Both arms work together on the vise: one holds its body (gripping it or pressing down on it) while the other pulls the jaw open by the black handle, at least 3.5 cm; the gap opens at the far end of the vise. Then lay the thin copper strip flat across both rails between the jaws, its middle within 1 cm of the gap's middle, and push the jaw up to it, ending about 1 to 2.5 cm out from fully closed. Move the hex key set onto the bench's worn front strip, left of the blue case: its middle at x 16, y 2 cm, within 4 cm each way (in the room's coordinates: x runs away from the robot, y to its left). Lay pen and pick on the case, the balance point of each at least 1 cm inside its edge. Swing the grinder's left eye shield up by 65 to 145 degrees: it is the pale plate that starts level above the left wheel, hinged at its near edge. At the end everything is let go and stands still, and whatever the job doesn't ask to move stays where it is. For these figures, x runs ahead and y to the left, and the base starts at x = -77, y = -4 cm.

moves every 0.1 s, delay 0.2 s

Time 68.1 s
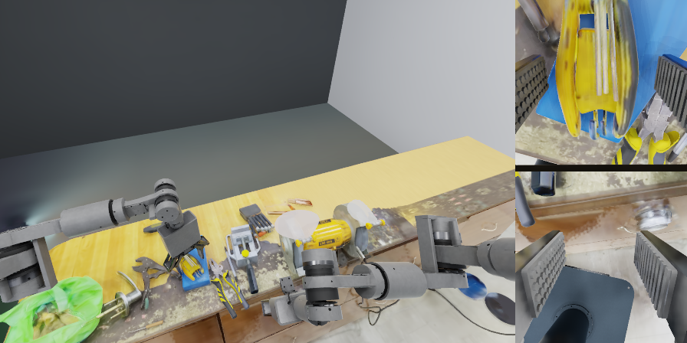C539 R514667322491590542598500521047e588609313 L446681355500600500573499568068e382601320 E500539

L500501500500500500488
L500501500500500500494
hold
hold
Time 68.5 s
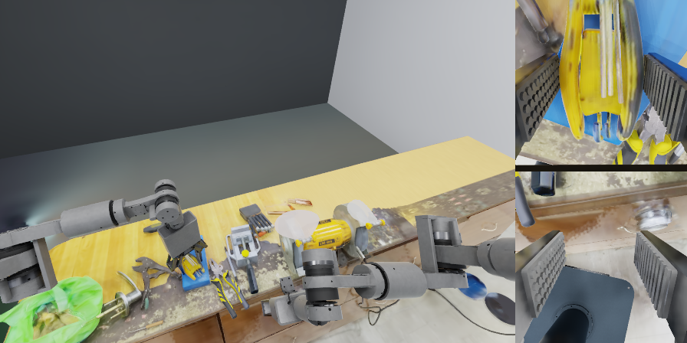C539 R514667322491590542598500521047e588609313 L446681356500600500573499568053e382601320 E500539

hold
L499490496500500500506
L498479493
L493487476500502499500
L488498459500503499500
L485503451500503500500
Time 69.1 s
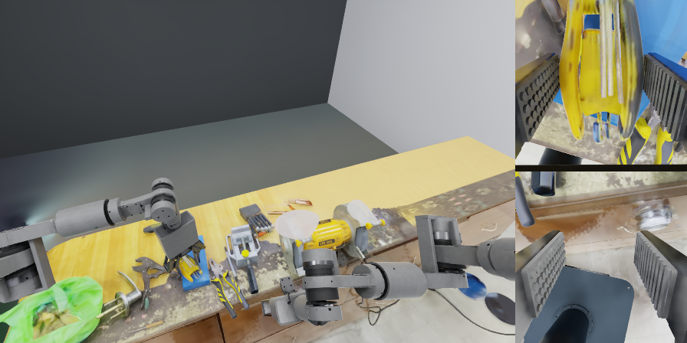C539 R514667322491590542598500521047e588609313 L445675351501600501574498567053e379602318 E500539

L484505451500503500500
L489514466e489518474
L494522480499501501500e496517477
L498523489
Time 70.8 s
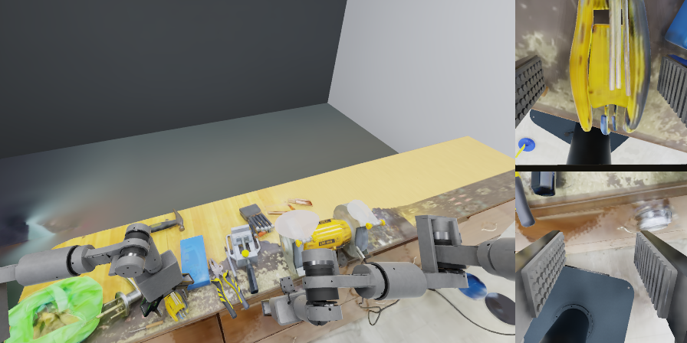C539 R514667322491590542598500521047e588609313 L437683328500600499579500561072e368609305 E500539

L492492494501533500488e489492504
L493495494501542500490e490491504
L493497492500543500485
L491498492500543500492
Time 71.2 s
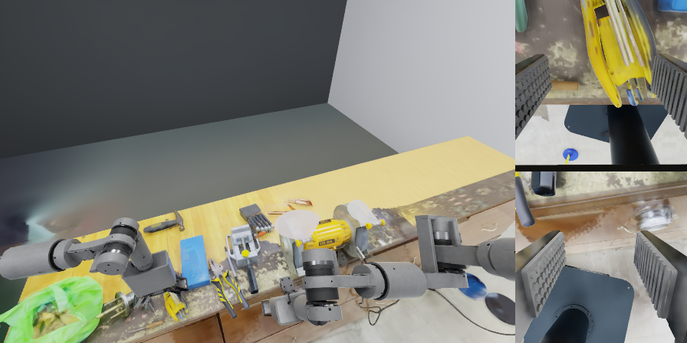C539 R514667322491590542598500521047e588609313 L435679325501600500598499518058e365605308 E500539

L490499492500543501485
L489499492500543501492e489492501
L490500492500543500486e490495498
L492501491500543500492
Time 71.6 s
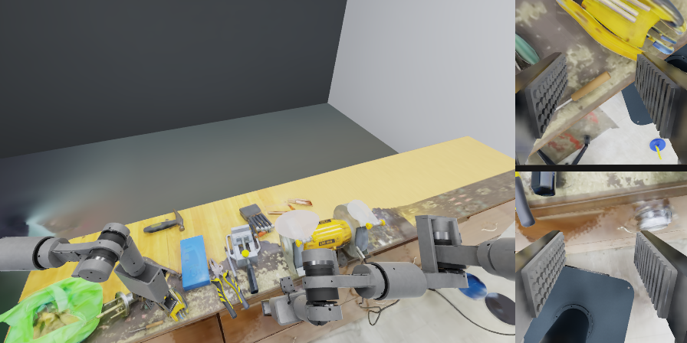C539 R514667322491590542598500521047e588609313 L431678322501600500582499443038e359598311 E500539

L492501493500543500484
L493501494500543500491
L492505494501525500495e494501494
L492509493500507500500e494511485
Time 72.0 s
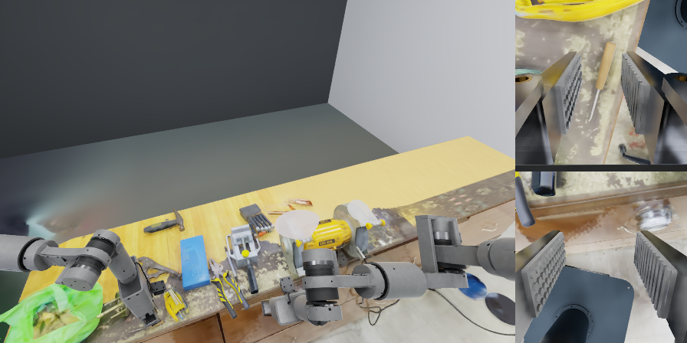C539 R514667322491590542598500521047e588609313 L429679318501600499535499406019e356596312 E500539

L496507493
L498502498
hold
hold
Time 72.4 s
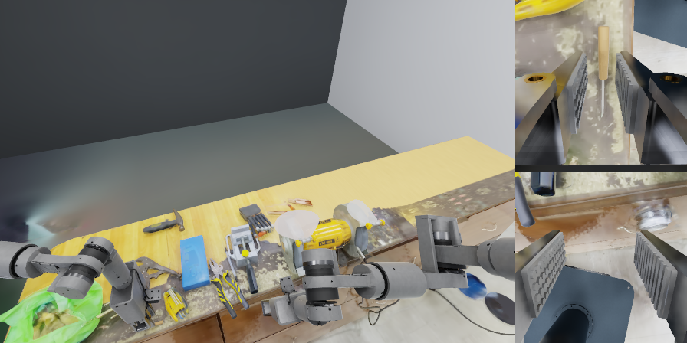C539 R514667322491590542598500521047e588609313 L426681316500600499529499404019e354596310 E500539

hold
L499507499501501501500
L498515498
L499514497
L499511498e500511488
L499509499e500512487
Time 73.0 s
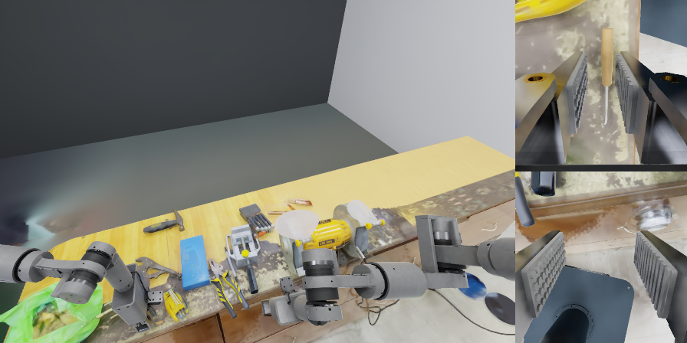C539 R514667322491590542598500521047e588609313 L426685317500600500528500404019e354598308 E500539

L500509498
L500505499500500500494
L500502499500500500494
L500501500500500500489
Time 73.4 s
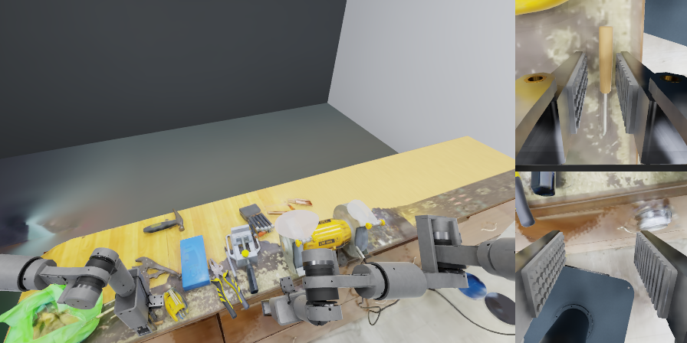C539 R514667322491590542598500521047e588609313 L426689317500600500528500404016e354601305 E500539

L500501500500500500494e500506493
Le500506493
hold
hold
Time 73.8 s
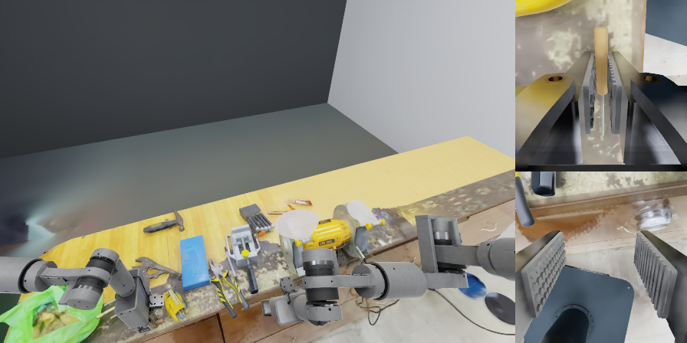C539 R514667322491590542598500521047e588609313 L426689317500600501528501404008e355602304 E500539

hold
hold
hold
hold
hold
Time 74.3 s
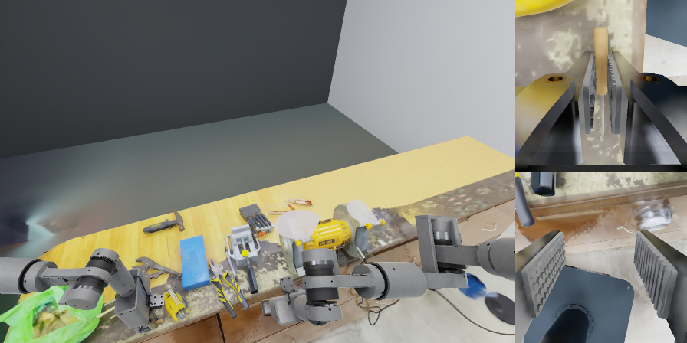C539 R514667322491590542598500521047e588609313 L426689317500600501528501404008e355602304 E500539

hold
L500485500
L500470500
L503470509501493499500
L505473517501487499500e508504503
L509485528500476500500e517512501
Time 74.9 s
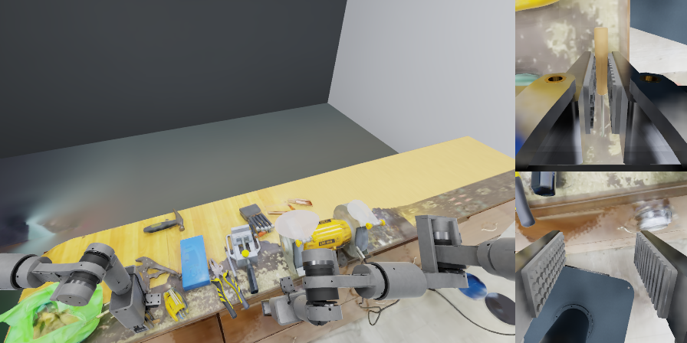C539 R514667322491590542598500521047e588609313 L426680316500600500533500405008e356602305 E500539

L515496536500466499500
L514499539501465499500
L514499540501466500500
L514499539500466500500
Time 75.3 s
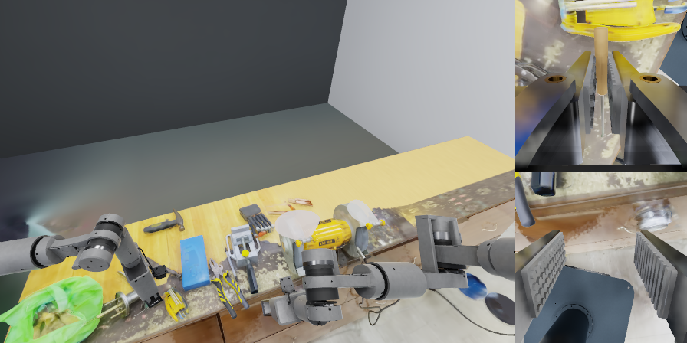C539 R514667322491590542598500521047e588609313 L430677331500600500571500430008e363605307 E500539

L514499539500465499500e530508508
L514499539500465499500e531507507
L515500538500465499500
L514500539500465500500
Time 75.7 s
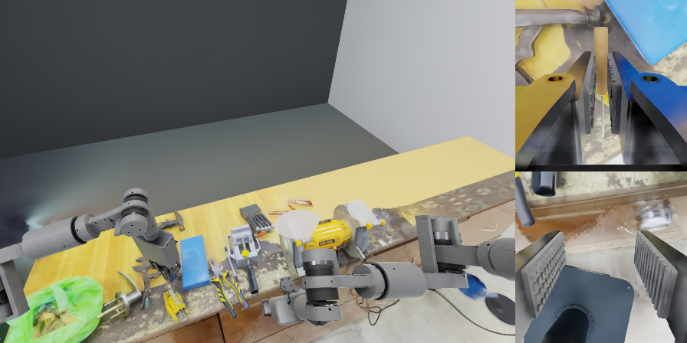C539 R514667322491590542598500521047e588609313 L436677350500600500599500484008e376607312 E500539

L514499539500465500500
L510507526500478500500
L506516513500490500500
L503513505500495499500
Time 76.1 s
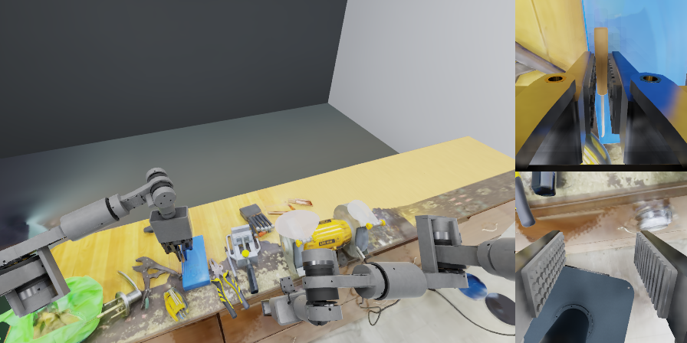C539 R514667322491590542598500521047e588609313 L441678364500600500597500525008e386607316 E500539

L500509501
L499505499
hold
hold
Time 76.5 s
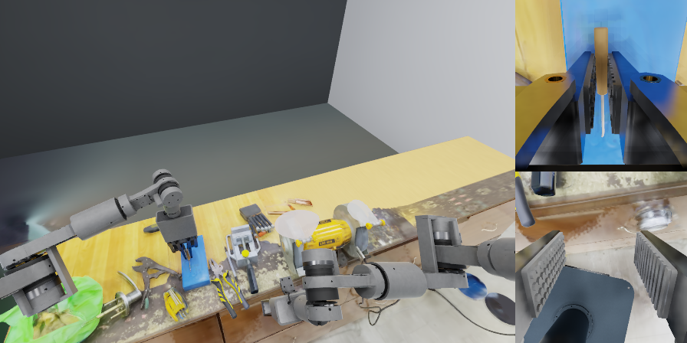C539 R514667322491590542598500521047e588609313 L442681365501600500596499528008e388607316 E500539

hold
L500499500500500501513
L500499500500500501513
L503487500500500500510
L506474500
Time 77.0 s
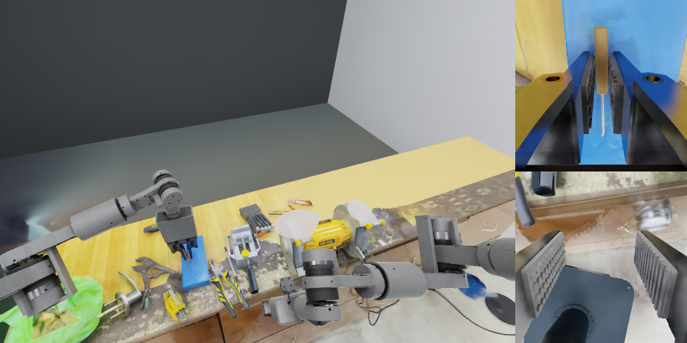C539 R514667322491590542598500521047e588609313 L442681365500600500596500528016e389607316 E500539

L523477499498499497500
L539484498495497495500
L546491496494497494500
L549496496494497494500
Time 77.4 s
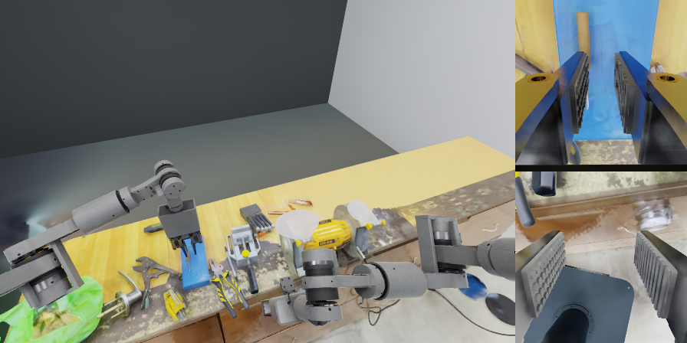C539 R514667322491590542598500521047e588609313 L450674363503600495595498530017e394605319 E500539

L549499496494497495500
L548500495493497494500
L536503496495498496500
L525506498498499498500
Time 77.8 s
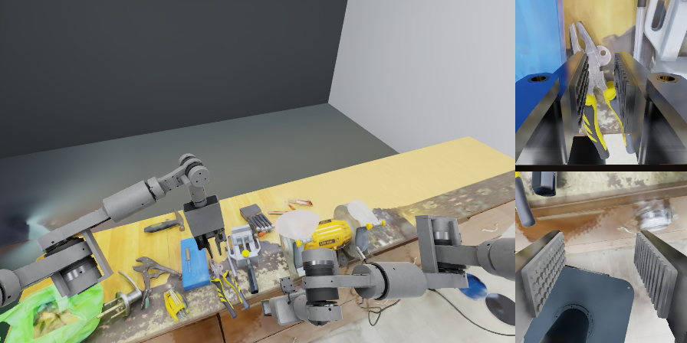C539 R514667322491590542598500521047e588609313 L472674361514598485593492536017e408602322 E500539

L513504499
L503500499
hold
hold
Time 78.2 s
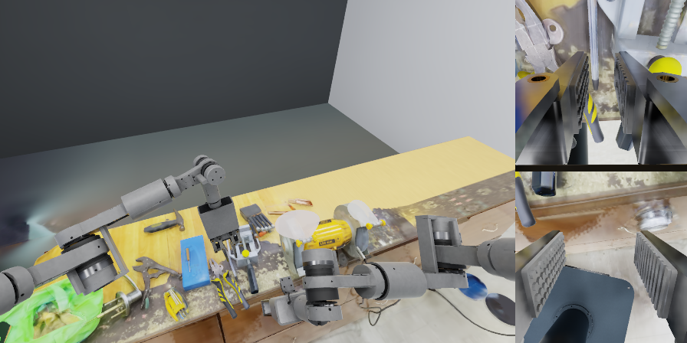C539 R514667322491590542598500521047e588609313 L478675360516597484593491537017e413600322 E500539

hold
L498501500
L497501501500499501500
L497503501
L498505500
L499510500e495498503
L499513500e495497503
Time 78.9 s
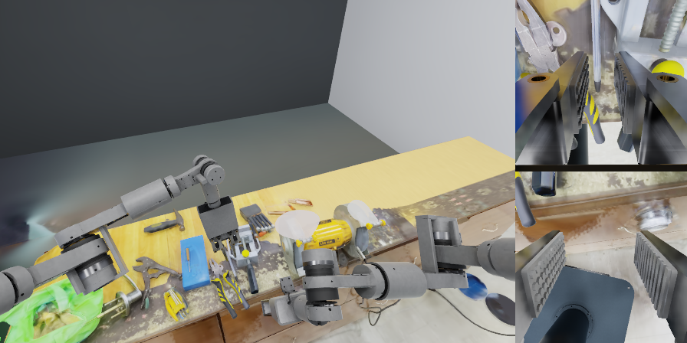C539 R514667322491590542598500521047e588609313 L477675361516597484592491537017e413600323 E500539

L497515501
L499515500
L499513499
L500512499
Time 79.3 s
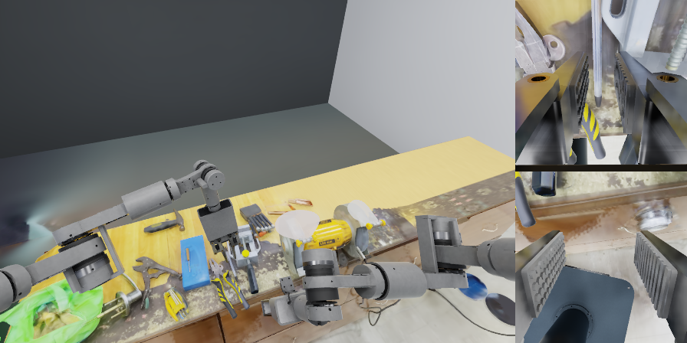C539 R514667322491590542598500521047e588609313 L477682361516598485592491538017e413600323 E500539

L500510500
L500508500e498497503
L500507499e497496504
L498507500
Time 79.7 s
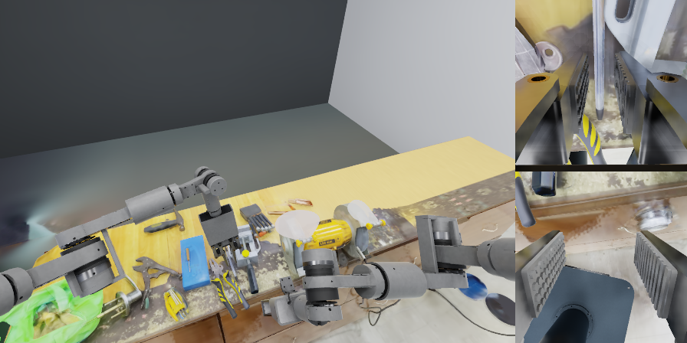C539 R514667322491590542598500521047e588609313 L477686360516597484592491537017e413600322 E500539

L499504500500499500493
L500502500499499500493
L500501500500500500491
hold
